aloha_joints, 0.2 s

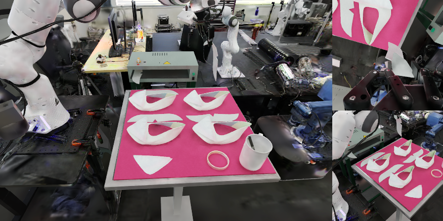R joints -2 43 34 -67 -32 120 15, 777 259 317, 32 2 -95, -29 95 -7, 43. Camera 531 -680 632, 2 78 -63, 100 -4 0
[-0.032, 0.753, 0.590, -1.170, -0.564, 2.102, 0.258, 0.48]

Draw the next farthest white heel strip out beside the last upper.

[0.057, 0.903, 0.517, -1.000, -0.614, 2.122, 0.375, 0.03]
